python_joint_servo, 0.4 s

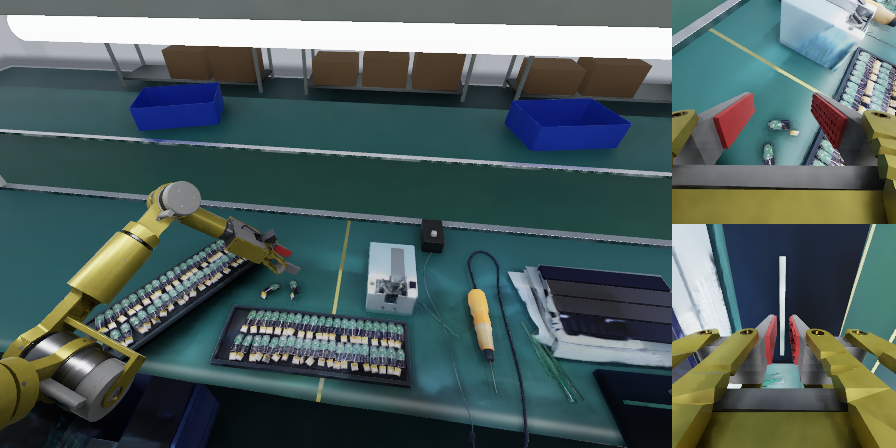R joints -89 61 -67 110 31 -120 -93, 290 -693 84, 1 1 -100, -99 11 0, 14. L joints -129 -93 115 -65 -44 74 41, 625 125 119, 19 -63 -75, -92 -39 9, 63. Torso joints 348. Base. Camera 60 1 781, 73 0 -68, -1 -100 -1
right.servo_j([-1.555, 1.063, -1.166, 1.928, 0.543, -2.089, -1.632])
right.gripper.move(0.014)
left.servo_j([-2.249, -1.630, 2.012, -1.138, -0.768, 1.292, 0.717])
left.gripper.move(0.063)
torso.move(0.348)
base.move(0.000, 0.000, 0.000)

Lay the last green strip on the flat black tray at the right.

right.servo_j([-1.477, 1.074, -1.308, 1.935, 0.580, -2.089, -1.731])
right.gripper.move(0.017)
left.gripper.move(0.065)
